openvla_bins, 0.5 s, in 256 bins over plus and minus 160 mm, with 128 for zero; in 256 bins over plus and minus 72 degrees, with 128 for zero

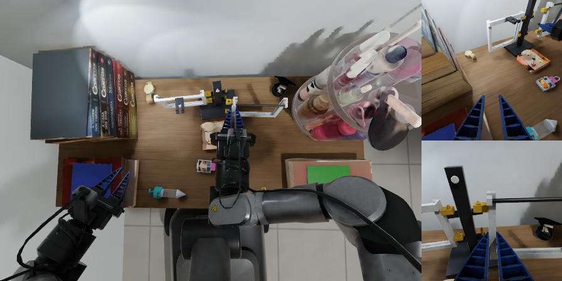R 66 -85 584, 4 -95 32, 100 3 -4, 10. L -245 93 558, 39 -74 54, 90 42 -8, 22. Camera 700, -5 -7 -100

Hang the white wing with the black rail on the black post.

126 95 127 142 128 128 0 128 128 128 128 128 128 56
